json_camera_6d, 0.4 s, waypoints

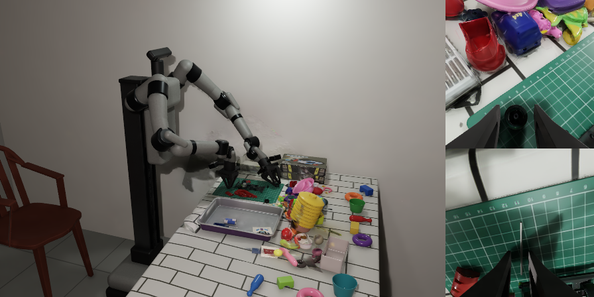R 32 181 1896, -1 93 35, 52 -30 80, 16. L 261 166 1909, 45 80 -39, -82 20 -53, 31. Camera 834, 0 -94 -34
{"right": {"position": [0.032, 0.181, 1.896], "rotation": [-0.855, -0.193, 0.481, 0.518, -0.298, 0.802], "gripper": 0.016}, "left": {"position": [0.261, 0.166, 1.909], "rotation": [0.348, -0.562, -0.750, -0.822, 0.202, -0.532], "gripper": 0.031}}

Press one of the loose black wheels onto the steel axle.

{"right": {"position": [0.034, 0.183, 1.897], "rotation": [-0.858, -0.176, 0.482, 0.513, -0.301, 0.804], "gripper": 0.017}, "left": {"position": [0.262, 0.169, 1.910], "rotation": [0.352, -0.565, -0.746, -0.821, 0.196, -0.536], "gripper": 0.032}}
